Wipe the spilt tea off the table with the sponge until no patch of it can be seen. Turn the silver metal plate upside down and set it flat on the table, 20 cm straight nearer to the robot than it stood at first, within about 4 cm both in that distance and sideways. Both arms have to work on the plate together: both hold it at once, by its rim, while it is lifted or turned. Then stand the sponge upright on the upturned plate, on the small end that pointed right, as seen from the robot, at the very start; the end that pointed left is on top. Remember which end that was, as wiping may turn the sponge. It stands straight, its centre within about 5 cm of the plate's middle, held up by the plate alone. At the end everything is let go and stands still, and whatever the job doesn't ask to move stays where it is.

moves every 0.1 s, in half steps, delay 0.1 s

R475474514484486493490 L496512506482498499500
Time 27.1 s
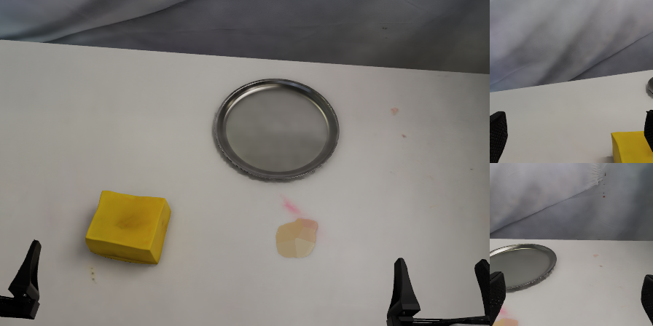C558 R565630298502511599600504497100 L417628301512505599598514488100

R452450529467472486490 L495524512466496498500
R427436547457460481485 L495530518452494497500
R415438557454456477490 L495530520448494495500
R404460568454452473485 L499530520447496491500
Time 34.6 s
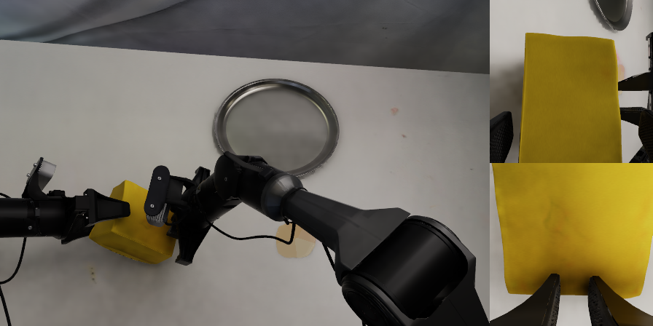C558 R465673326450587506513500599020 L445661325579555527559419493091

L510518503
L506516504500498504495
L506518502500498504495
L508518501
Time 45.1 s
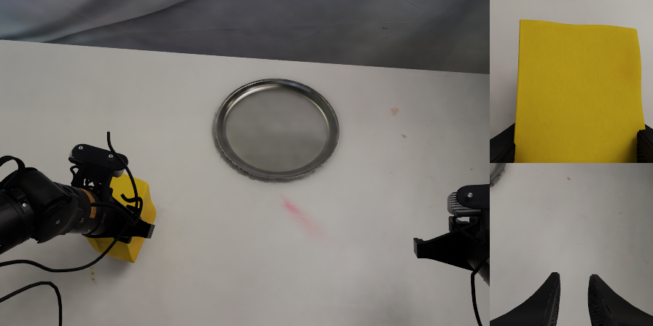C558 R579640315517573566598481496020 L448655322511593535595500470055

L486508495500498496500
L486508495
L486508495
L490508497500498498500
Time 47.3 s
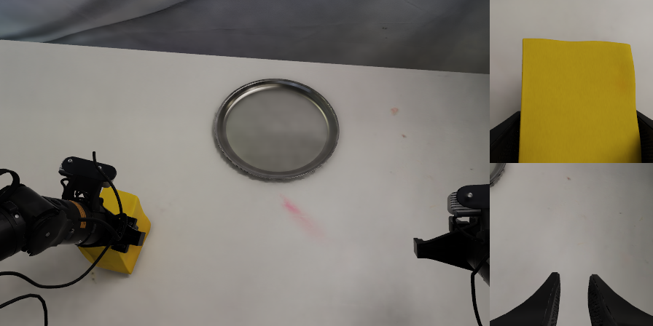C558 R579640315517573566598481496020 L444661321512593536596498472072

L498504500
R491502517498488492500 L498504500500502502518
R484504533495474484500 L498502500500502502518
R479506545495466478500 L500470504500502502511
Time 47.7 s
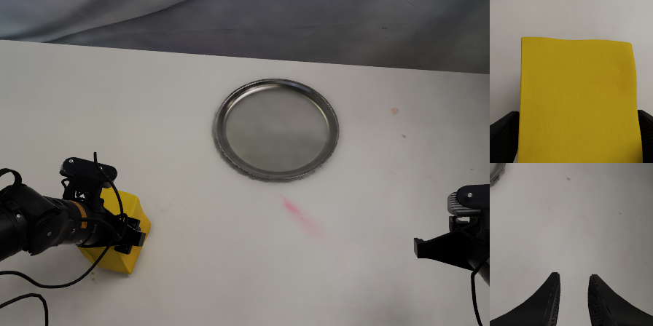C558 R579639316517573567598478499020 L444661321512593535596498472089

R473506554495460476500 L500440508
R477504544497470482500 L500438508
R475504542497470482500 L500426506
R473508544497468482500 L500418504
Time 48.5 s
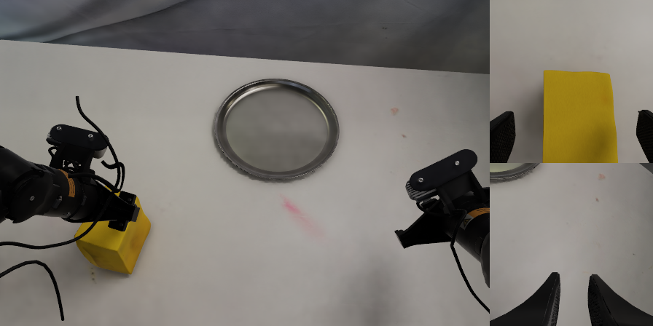C558 R571643329509574566587461531020 L446643326514592537596497472084

R470512540499470482500 L557448549508490471490
R468512540499468482500 L561450552510490469490
R468512538499470482500 L561450552510488469495
R466514538499470482500 L564450554508488467490
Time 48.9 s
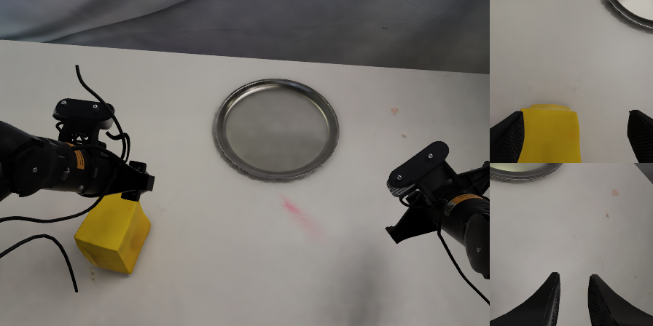C558 R567645334506575566577454545020 L455636333524587542596485476074

R462516538499468482500 L566452556508486465490
R466516536499470484500 L561456550506488468494
R464518536499468482500 L561460552504486466490
R460522539499468480500 L566462556502484464490
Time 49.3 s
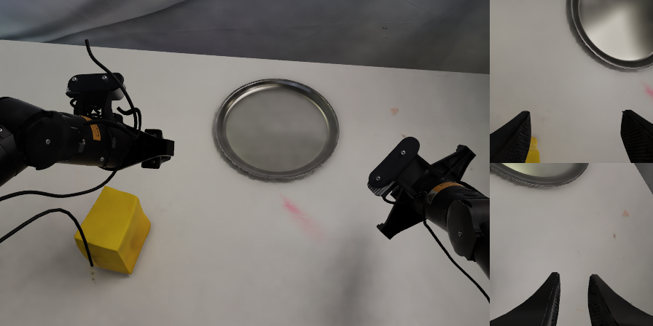C558 R562648339502575566564448557020 L464631341535582546594470482060

R462518534499472484500 L557468549502486468495
R458522535501470484500 L557476553500484466490
R454524537501464480500 L562482556496482462490
R462520530501470484500 L551486547496486470494
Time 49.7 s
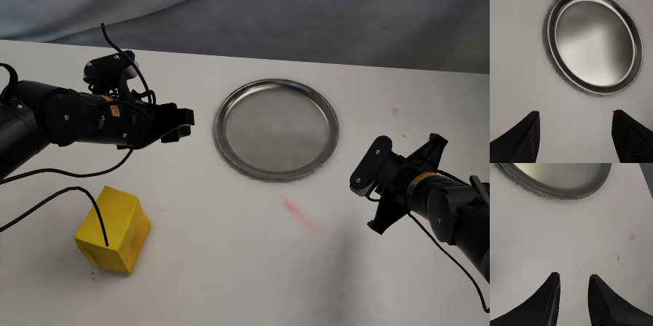C558 R555652344498576566549444566020 L472629349544576548589455490046

R458522531501470484500 L549500547492484470490
R454528533501468482500 L551512551490480469490
R460522527501474486500 L541508542492482472495
R459526525501472484500 L537522540488482475490
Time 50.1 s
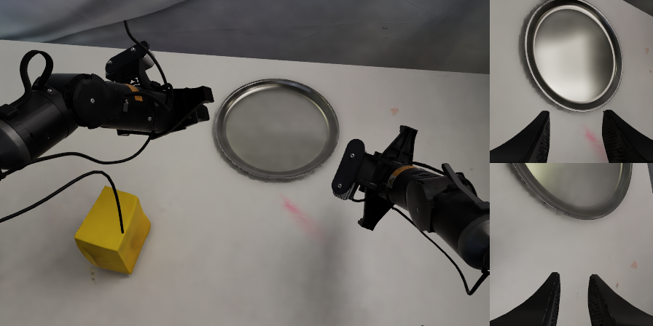C558 R549656348495576565533440573020 L480633357550572548582443501036

R456528527501468482500 L537532540486480475490
R457526525501470484500 L532530536487482479494
R457526523501470484500 L526542532485480481500
R455528521501470486500 L524550531483480481500
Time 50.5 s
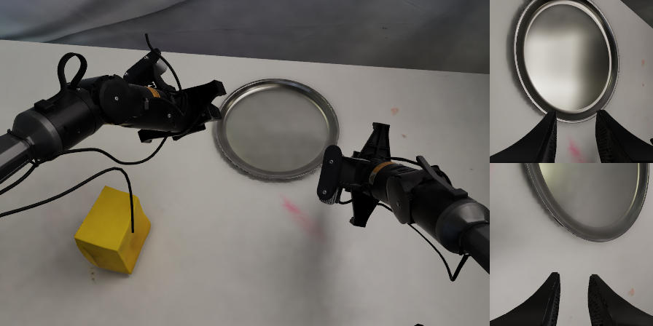C558 R543660351492576564516438577020 L484641361552572546576436513026

R455528521501472486500 L522550529485480483500
R453530519503472486500 L518558525483480483500
R453532519503474488500 L515562519481480485500
R455532517503472486500 L511560517481480487500
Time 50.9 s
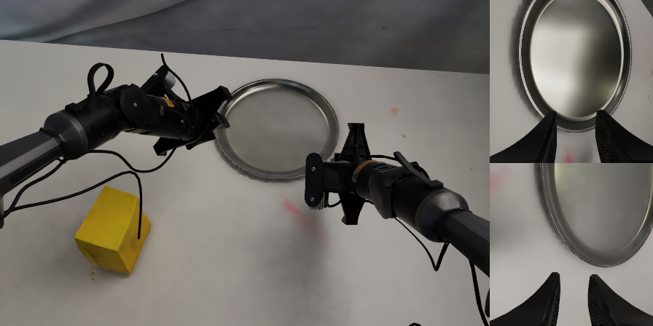C558 R536665353488577563501437577020 L486654364553574543570434528026

R465522514501478490500 L509540513487484491500
R471518510501482490500 L505530512492486493500
R473518510501484492500 L505524510494488492500
R472518508502486494500 L502524508494488494500
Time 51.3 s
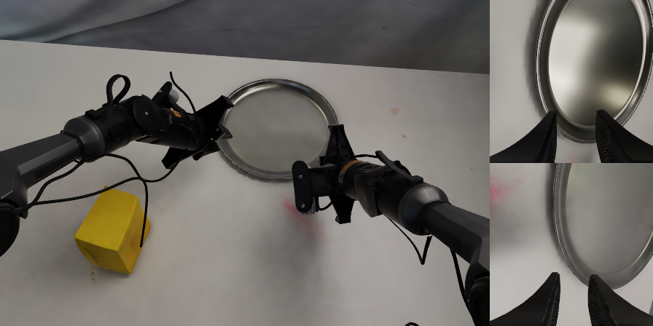C558 R532668354486577562488436576020 L487662365552575541565435538026

R474516508502488494500 L502524504494490494500
R476514507502488496500 L500520504494492496500
R480512505502490496500 L500516502494492496500
R482512505500492496500 L500516500494492496500
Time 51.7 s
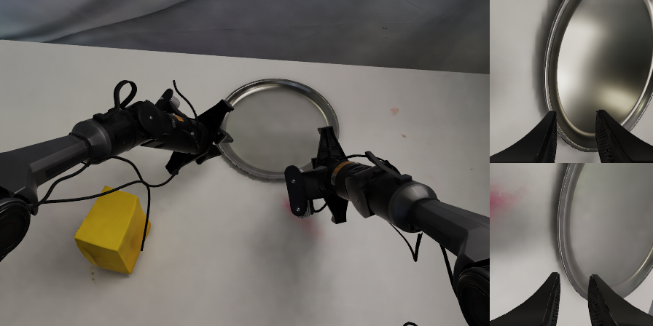C558 R529671355484577562483436575020 L487667365551577539564436543026

R482510505500492496500 L500512502496494496500
R482510505500492496500 L500512502496494496500
R484510503500492496500 L500512502496494498500
R486510503500494498500 L500506502
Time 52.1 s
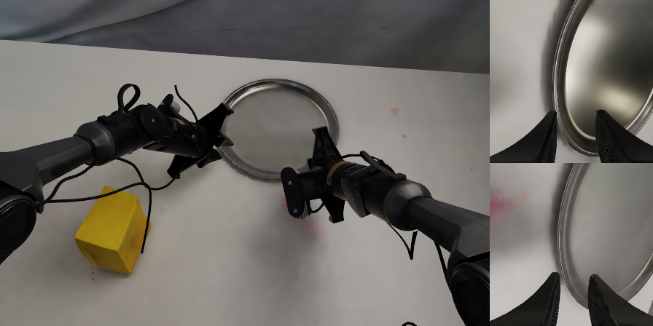C558 R528672355484577561479436574020 L487670365551577538562437546026

R488508503
R490504503 L500496502
R490504503 L500494502
R490504503 L500494502
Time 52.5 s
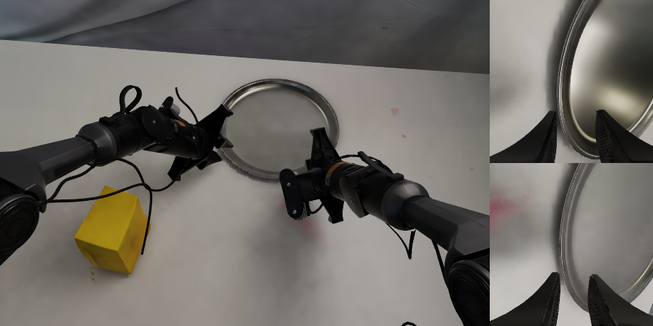C558 R527672355483577561477437574020 L487671365550578538561437548026

R490504503 L500494502
R492502500 L500496502
R496502500 L500496500
hold
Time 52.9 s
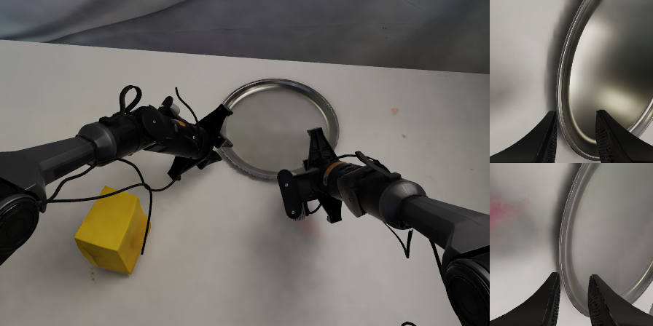C558 R526672355483577561477437574020 L487671365550577539561437548026

hold
hold
hold
R495518508 L506520502
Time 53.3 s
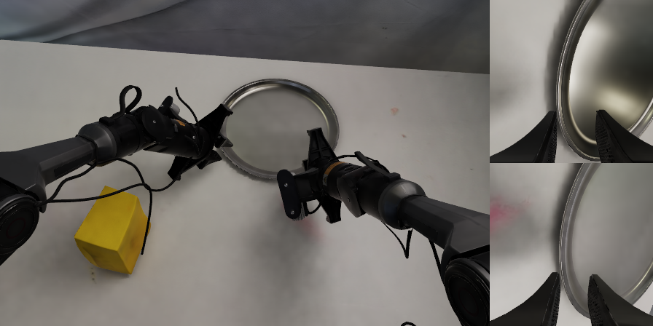C558 R526673355483577561477437574020 L487670365550577539561437548026

R491534517 L512540503
R493532514 L510540503
R495530510 L510544501
R495530510 L512542499
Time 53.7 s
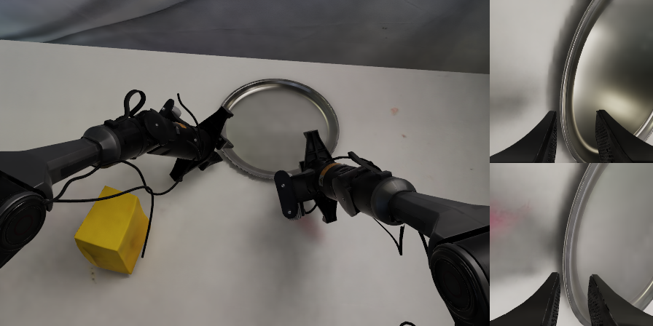C558 R525678357482578560477437574020 L487675367550577540560436548026

R495532510 L516540503
R497530508 L518536505
R498520506 L516524505
R498512506 L521510509
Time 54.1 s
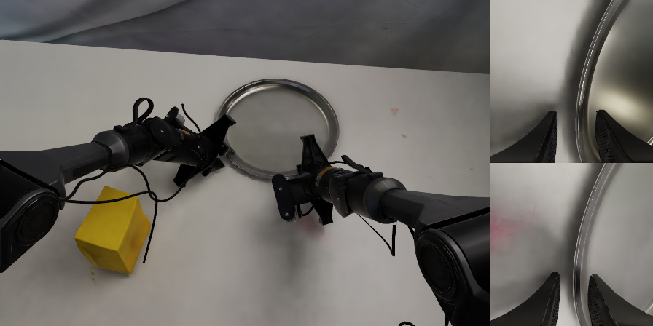C558 R524682359482577561477436573020 L488680367549577539561437548026

R498512506 L521508509
R498514506 L523508511
R498514500 L518508507
R498516500 L512508501
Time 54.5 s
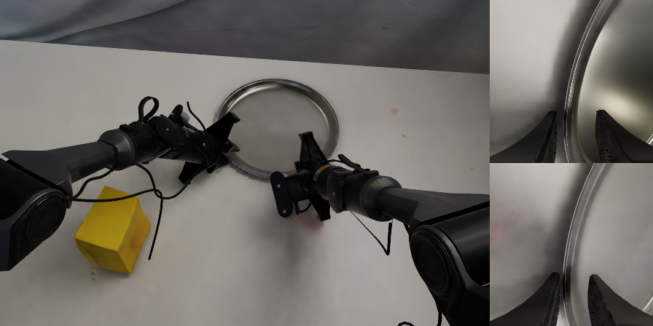C558 R524682361482576563477435572020 L490680369550577541560436548026

R498516502 L510508497
R496516506 L508508496
R498516500494498498500 L508508496
R500516494494498498500 L508508496
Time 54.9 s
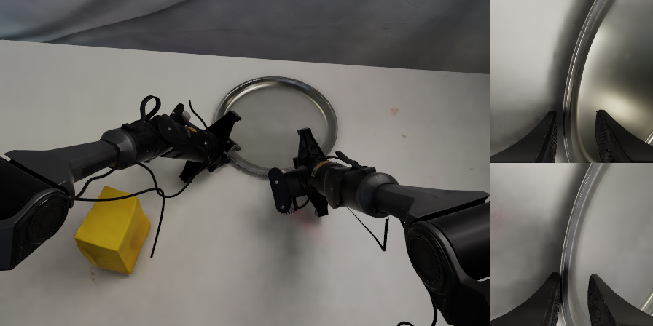C558 R523682364482575564477434571020 L490680369550577541560436548026

R501516488492498499500 L508508496
R503516488492500499500 L506508494
R503516488492500499500 L504506494
R503516488492500499500 L502506494
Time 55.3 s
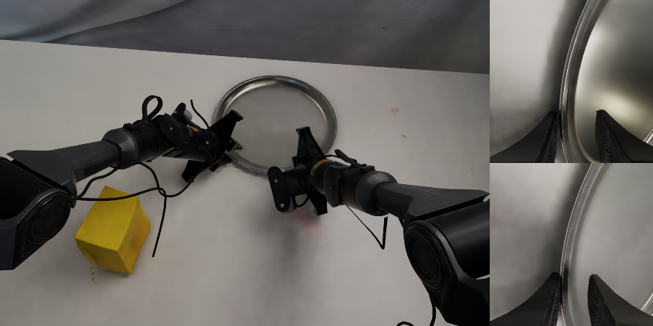C558 R523682364482575564477434572020 L491680370550576541560436548026

R503516488494500498500 L500506494
R503514488494500498500 L500506496
R503514490 L500506496
R503514490 L500506496
R503510492 L500504496
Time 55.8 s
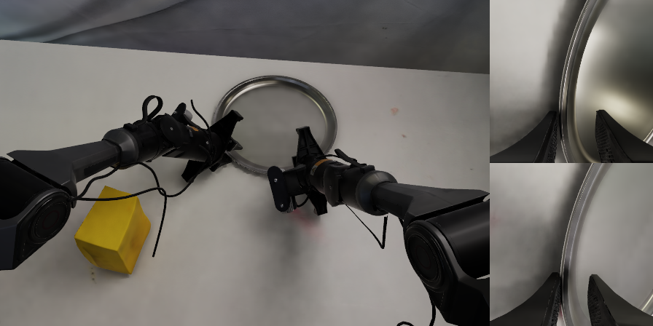C558 R523682364482575563477434572020 L491680370550576541560436547026

R501510492 L500504498
R501510492 L500504496
R502510494 L500504498
R502508494 L500504498
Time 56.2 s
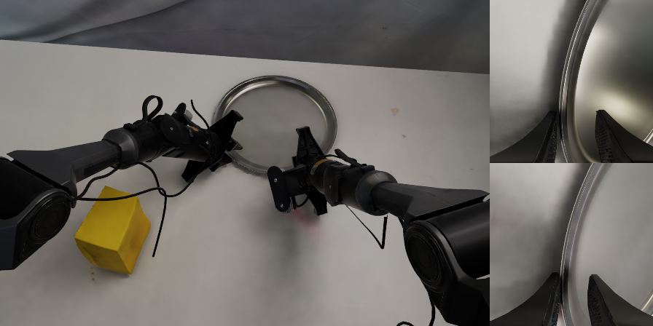C558 R523682364482575563477434572020 L491680370550576541560436547026

R502508494 L500504498
R502508494 L500504498
R502508494 L500504498
R502508494
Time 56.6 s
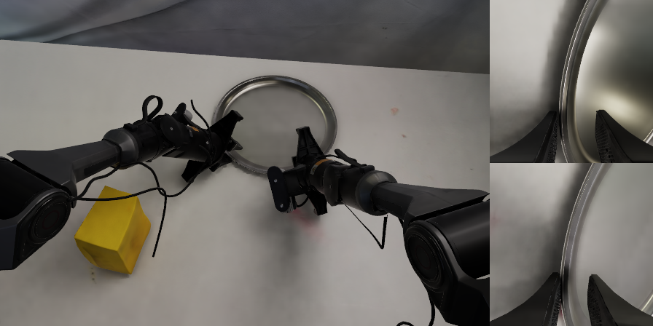C558 R523682364482575563477434572019 L491680370550576541560436547026

R502506494
R502506494
R502506496
R502506496
R500504496
R500504496
R500504496
R502504498
R502504498
hold
R500504496
R500504496
R500504498
L502506500
L504510502
L504510502
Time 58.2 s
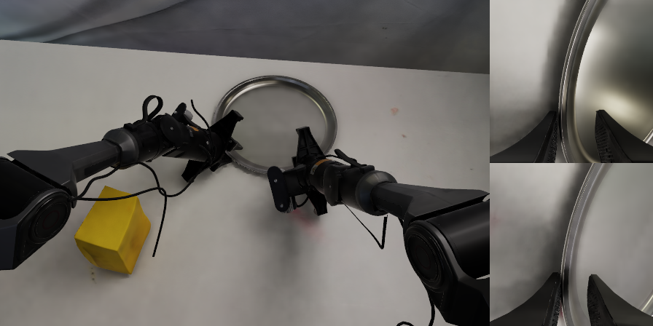C558 R523682364482575563477434572019 L492680370550576541560435547026

R500504498 L502510502
L500510500
R500504498 L498510500
R500504498 L498510500
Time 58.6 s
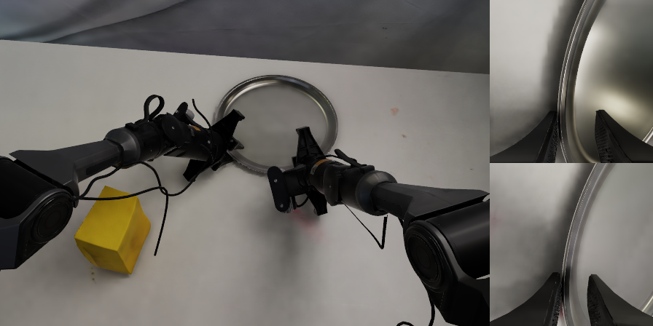C558 R523682364482575563477434572019 L492680370550576541560435547025

R500504498 L498510500
R500504498 L498510498
R500504498 L498508498
R500504496 L498508498
R500504496 L498508498
R500504498 L498508498
L498508498
L498508498
R502508496 L496510498500498500495
R502510494 L496510496500498500495
R504512494498500500493 L494512496500498500490
R504512494500500500493 L492512493498498500493
R502512494500500502492 L490512493498498500491
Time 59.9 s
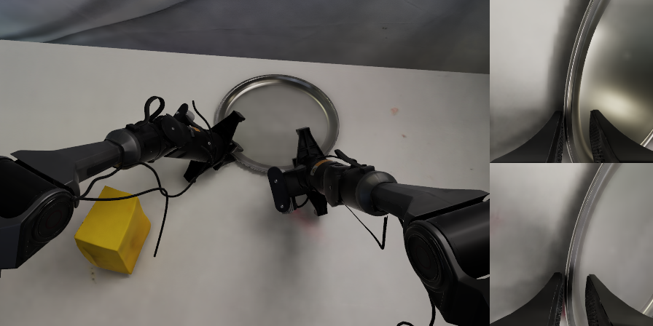C558 R523683363482576563477435572012 L492681370551576540560435547014

R502510494500500502495 L490512495500498502495
R502508496500500502490 L490510495500498502490
R500506496500500500493 L492506497500498502493
R500506496500498498494 L492506497500500502495
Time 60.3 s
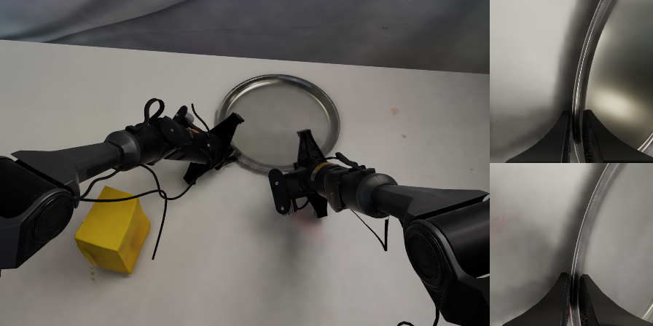C558 R523683363481575564479434572006 L492681369551576540559435548006

R500506496500498496494 L492506497500500502495
R502506496498498498494 L492506497500500502495
R502506496 L492506497
R502506496 L492506497
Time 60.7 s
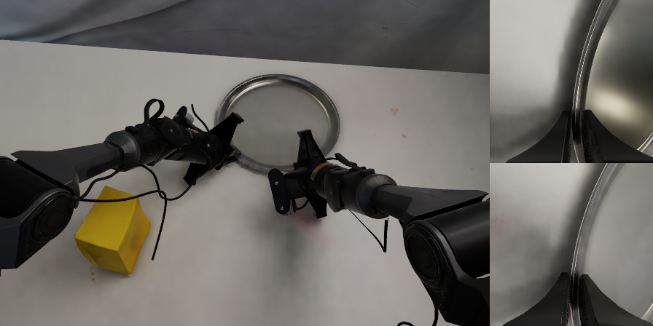C558 R523683363482575564479434572006 L492681369551576541558435548006

R500506496 L492506497
R500506496 L492506497
R500506496 L492506497
R502506496 L492506497
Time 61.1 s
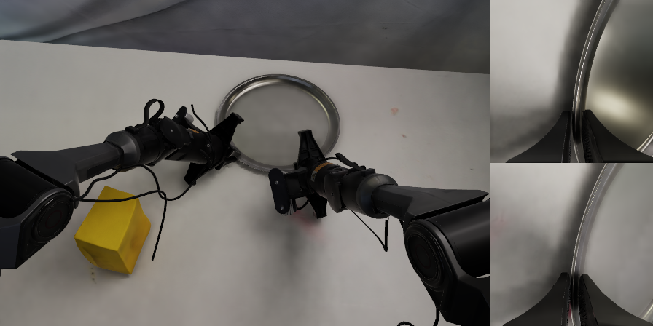C558 R523683363481575564480434572006 L492681369551576541558435548006

R502506496 L492506497
R502506496 L492506497
R500506496 L492506497
R500506496 L492506497
R500506496 L492506497
R502506496 L492506497
R502506496 L492506497
R502492498 L496492498
R500478500 L500478500
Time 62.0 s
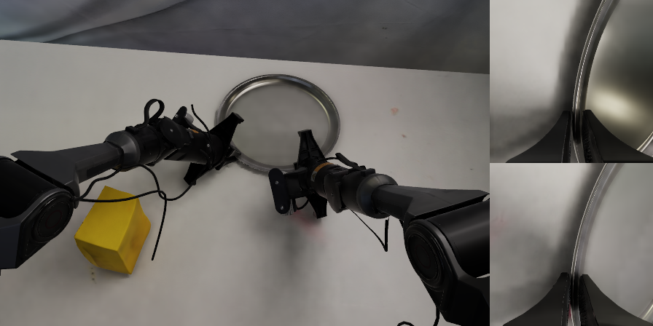C558 R523683363481575564480434572006 L492681369551576541558435549006

R491468485502500504494 L493460490502504506495
R484462467505504510494 L487444481509510509495
R475450455511506517494 L480426469513514513495
R469440456518508525494 L476408471517516515495
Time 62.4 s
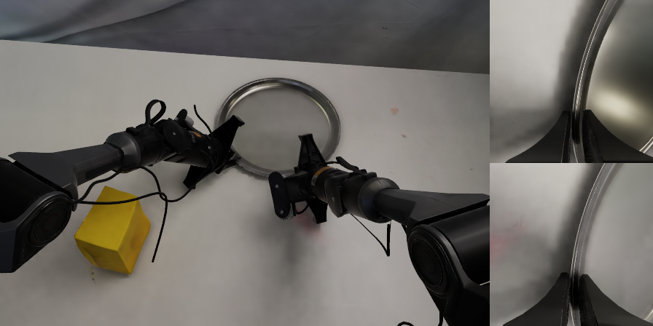C558 R522683357481576562484435574006 L491680364549579537561439551007

R467430460522510531494 L476394475521516515495
R466426464524510533494 L479384477523516515495
R466422468526508534494 L483378477523516513495
R468418472526508534494 L485374479525514512495
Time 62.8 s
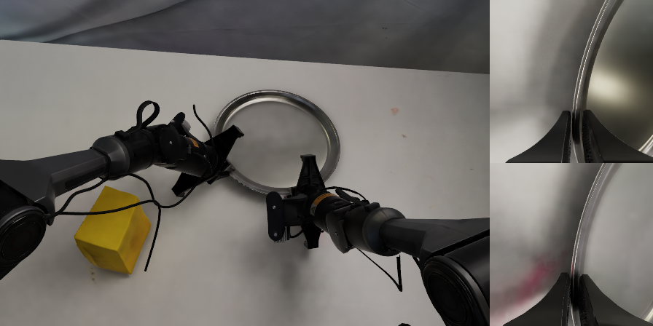C558 R518679346475572565498433574006 L489673355543584533570445545006

R470414472526506536494 L489370479525512512495
R470412474528506536494 L491368477523510513495
R470410474528506538494 L493368476523508515496
R470408474529504540495 L494368474521508515496
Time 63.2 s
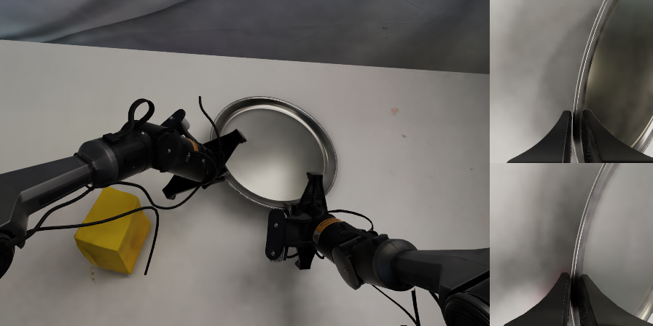C558 R515673336468564569514431571006 L488663347536587533578452541005

R474406474527504540495 L496368474521506515496
R476402473527506542495 L500364474521506515496
R477402479527504542495 L502366476521506511496
R477404487529504540495 L503372484521504509496
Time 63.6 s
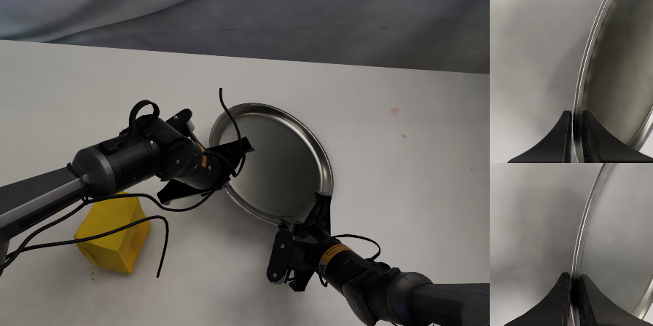C558 R514668327460558571527433569005 L488654338526591532585463538005

R480408495528504536495 L501380490518502505496
R482416507526502528495 L500396502518500499496
R483418511526502526495 L500402504518498495496
R485418513526502526495 L502404506518498495496
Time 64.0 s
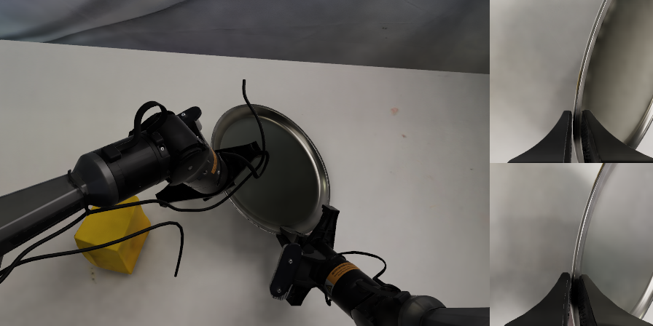C558 R513665323456553573534435568005 L489648334519593532588469536005

R485420513526502526495 L502404506518498495496
R483420513526502526495 L502404508518498493496
R485420515524502525495 L503406510517498491496
R485420515524502525495 L503408510517498491496
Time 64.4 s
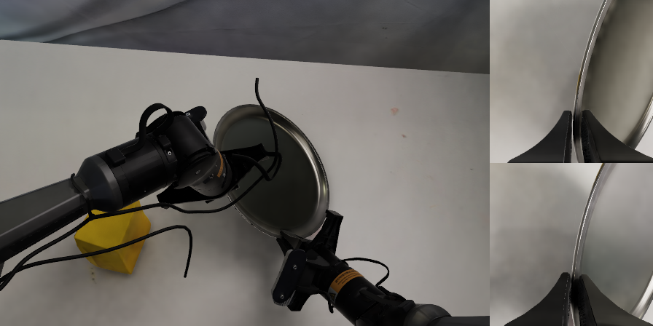C558 R513664320454550573538436567005 L490646331515593533589473536005

R485420515524502525495 L503408510517498491496
R485422515524502525495 L503410510515498489496
R485424519523502523495 L501414514517498487496
R485426523523502521495 L501418518517498487496
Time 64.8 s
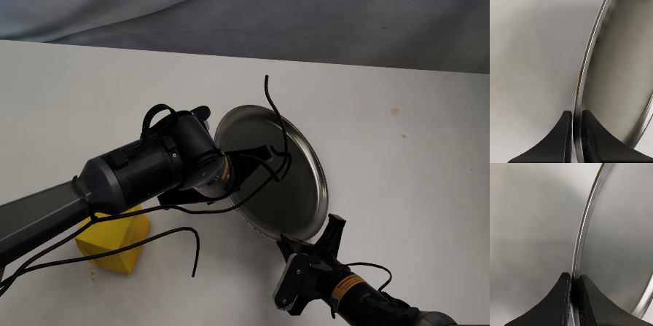C558 R513662319452548574540438567005 L490644330513594533590475535005

R486428525523502519495 L499422518517496487496
R486430525523502519495 L499422520517496485496
R486430525523502519495 L499422520517498485496
R486430525523502517495 L499424520517498485496
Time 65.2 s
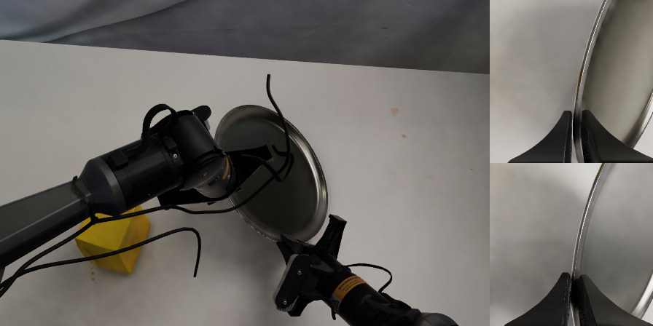C558 R513661319452547574541437566005 L490642330514593533590474535005

R487438523521502515495 L499434518515498487496
R491456519515502511495 L501454516509498489496
R495474512508500507495 L503476512506498494496
R496488506 L502490508
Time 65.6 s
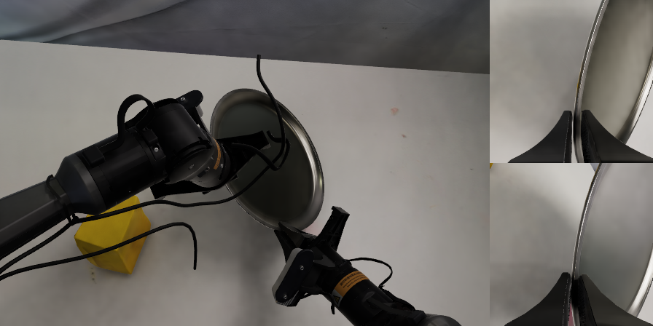C558 R511654321450538578546435561005 L489634331517591538589469533005

R496494502 L504498506
R498496502 L504500504
R498496502 L504500504
L504500502
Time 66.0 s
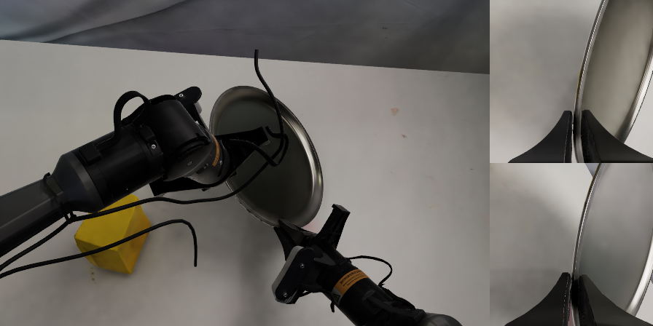C558 R511654322450537578546435560005 L489634332517591539589469534005

hold
hold
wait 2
L502502502500500498523
L502502500500500498523
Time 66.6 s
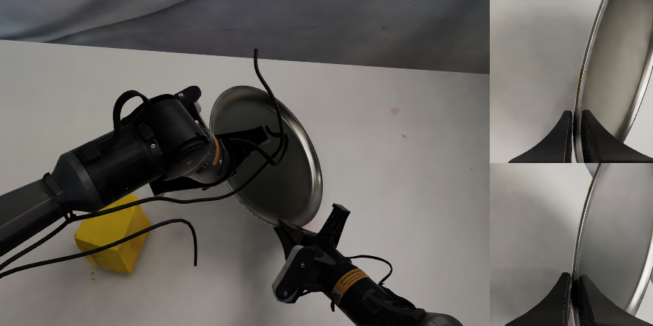C558 R511654322450537578547436561005 L490633332518590539588467534009

L500504498500500500516
R498496500 L495510490496504506500
R498496500 L495514488494504506500
R498496500 L495512488494504506500
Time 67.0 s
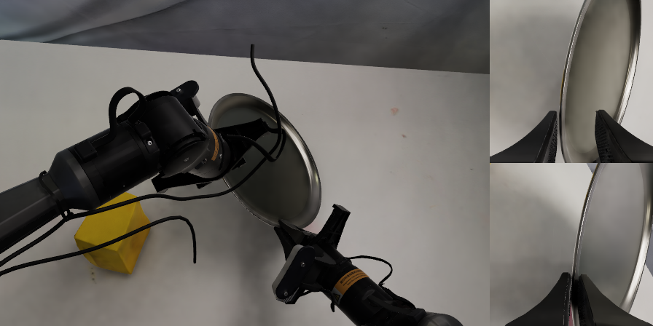C558 R512654322450538578547436561005 L490632333520589541587464535026

R498496500 L495512490496502506500
R500496502 L495506488496502504508
R500496502 L495498488496500504508
L493482484498500502516
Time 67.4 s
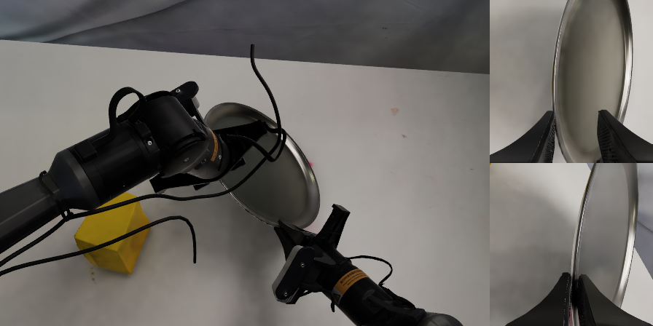C558 R511654322450538578546436561004 L489633333518590540587466535033

L493466478498502502512
R500488502497506508496 L445456493508510503520
R502478502491510519496 L398454510516518505515
R504466506484514529496 L360474511521528513522
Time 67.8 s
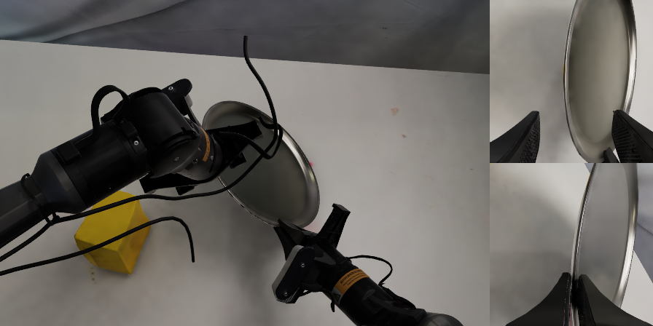C558 R512652322450536579548436560004 L482627331518589541590468530058

R506460508480518535496 L348492509525534516515
R507454510477520542496 L361520491523542523522
R509452509475522546496 L376540478522546527515
R509450511471524552496 L402558464516548529515
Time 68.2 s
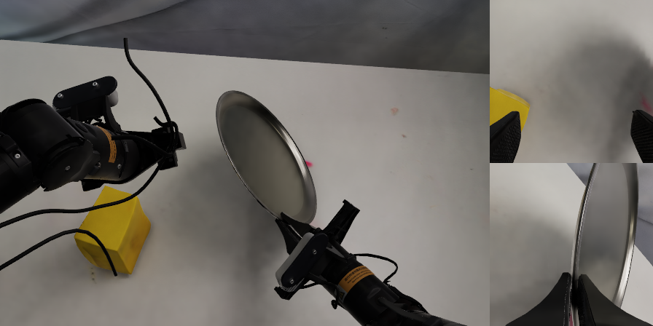C558 R512646322450535579565454561004 L457628330516586548597478508087

R511448513469524554496 L419570457514550529508
R513448515468526558496 L437578450510552529505
R513448515468526560496 L448584445506552528500
R511454513468526562496 L472556466503534518500
